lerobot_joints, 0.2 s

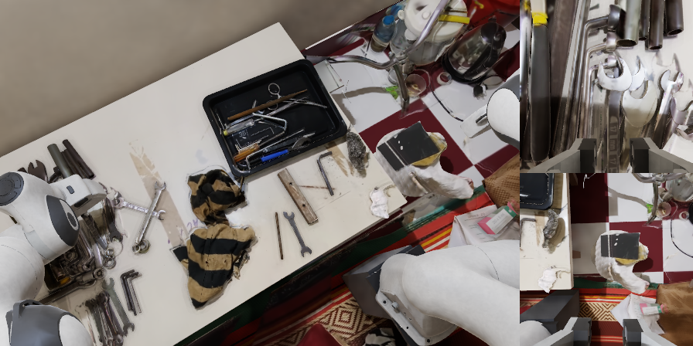R joints -22 -40 -27 -158 -20 119 15, 219 -573 297, -1 0 -100, -6 -100 0, 23. L joints -4 27 4 -125 -4 152 41, 555 331 71, -1 0 -100, 14 -99 0, 23. Camera 170 18 1015, 26 -15 -95, -50 -87 0
{"right_j1.pos": -21.8, "right_j2.pos": -39.5, "right_j3.pos": -26.8, "right_j4.pos": -158.0, "right_j5.pos": -19.6, "right_j6.pos": 119.3, "right_j7.pos": 15.3, "right_grip.pos": 29, "left_j1.pos": -3.6, "left_j2.pos": 27.4, "left_j3.pos": 4.4, "left_j4.pos": -125.4, "left_j5.pos": -4.1, "left_j6.pos": 152.4, "left_j7.pos": 40.7, "left_grip.pos": 29}

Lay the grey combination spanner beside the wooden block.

{"right_j1.pos": -21.8, "right_j2.pos": -39.5, "right_j3.pos": -26.8, "right_j4.pos": -158.0, "right_j5.pos": -19.6, "right_j6.pos": 119.3, "right_j7.pos": 15.3, "right_grip.pos": 29, "left_j1.pos": -3.7, "left_j2.pos": 28.6, "left_j3.pos": 4.2, "left_j4.pos": -125.3, "left_j5.pos": -4.2, "left_j6.pos": 153.6, "left_j7.pos": 40.6, "left_grip.pos": 31}
